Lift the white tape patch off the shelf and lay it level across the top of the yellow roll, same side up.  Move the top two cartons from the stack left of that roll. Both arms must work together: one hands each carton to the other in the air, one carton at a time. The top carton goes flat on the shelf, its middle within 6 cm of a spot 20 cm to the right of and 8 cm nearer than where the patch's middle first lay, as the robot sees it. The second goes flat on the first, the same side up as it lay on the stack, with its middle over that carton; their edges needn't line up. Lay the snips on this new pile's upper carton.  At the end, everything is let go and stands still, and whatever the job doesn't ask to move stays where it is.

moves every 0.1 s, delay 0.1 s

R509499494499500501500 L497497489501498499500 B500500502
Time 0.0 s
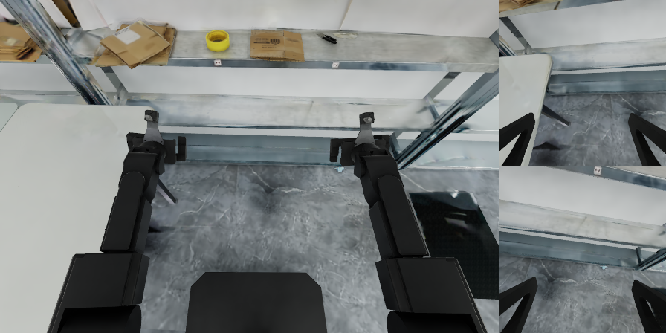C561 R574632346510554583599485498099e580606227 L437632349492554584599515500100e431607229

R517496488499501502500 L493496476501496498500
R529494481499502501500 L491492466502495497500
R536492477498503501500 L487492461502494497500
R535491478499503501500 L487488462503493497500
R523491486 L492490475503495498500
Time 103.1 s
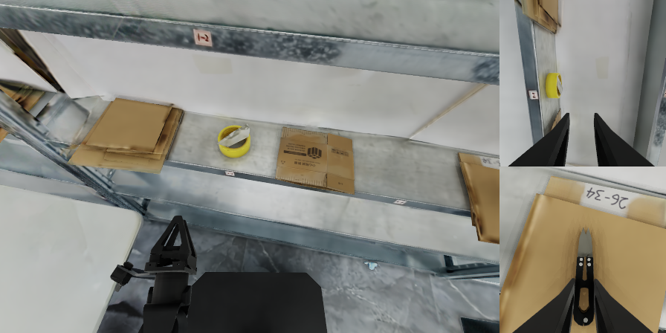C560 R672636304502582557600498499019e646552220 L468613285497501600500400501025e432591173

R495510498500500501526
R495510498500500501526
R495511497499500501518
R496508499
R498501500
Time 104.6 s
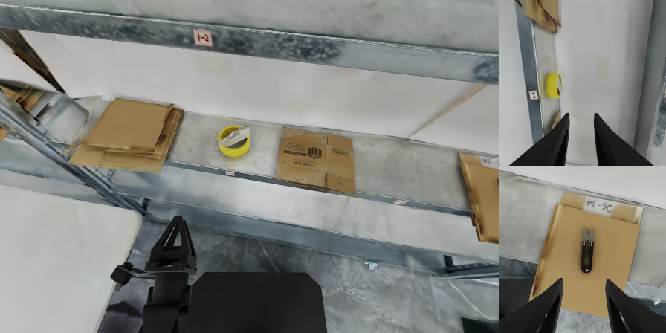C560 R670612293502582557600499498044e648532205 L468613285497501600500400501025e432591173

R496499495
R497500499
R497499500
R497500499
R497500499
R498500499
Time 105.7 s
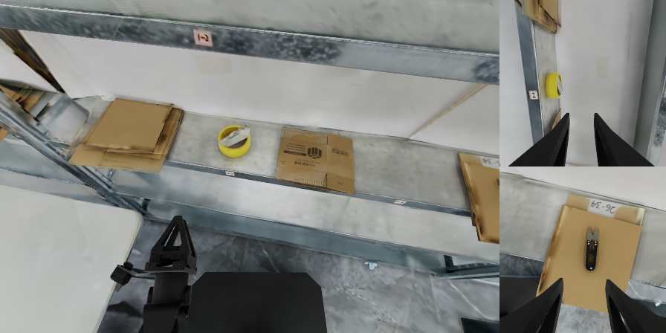C560 R669611292501582558600499499044e647532202 L468613285497501600500400501025e432591173

hold
hold
hold
hold
hold
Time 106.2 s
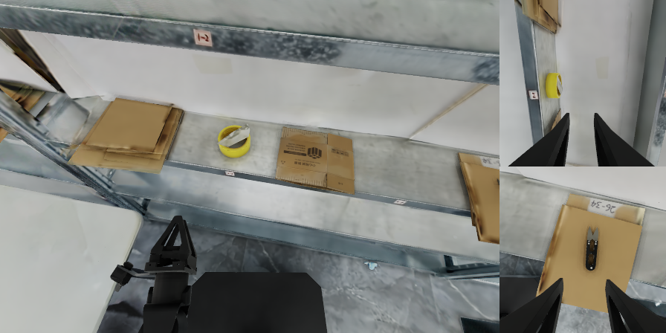C560 R669611292501582557600499499044e647532202 L468613285497501600500400501025e432591173

hold
hold
hold
hold
hold
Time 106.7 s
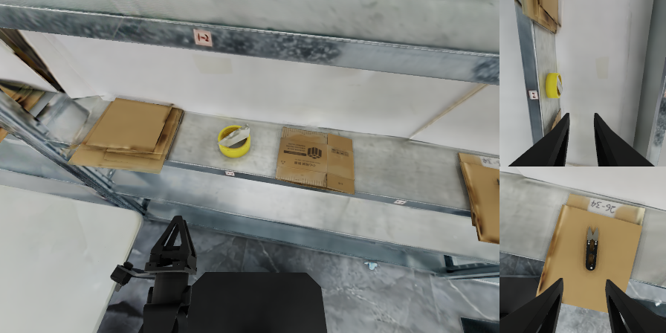C560 R669611292501582557600499499044e647532202 L468613285497501600500400501025e432591173

done
